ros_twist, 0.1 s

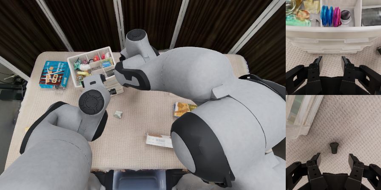R 553 10 100, 0 -1 -100, 72 -69 0, 58. L 427 180 159, 43 16 -89, 35 -94 0, 40. Camera 148 -13 858, 37 0 -93, 1 -100 1

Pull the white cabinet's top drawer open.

right_twist: {linear: {x: 0.000, y: 0.000, z: 0.000}, angular: {x: 0.00, y: 0.00, z: 0.00}}
right_gripper: {position: 0.058}
left_twist: {linear: {x: 0.082, y: 0.032, z: -0.019}, angular: {x: 0.08, y: -0.21, z: 0.00}}
left_gripper: {position: 0.040}
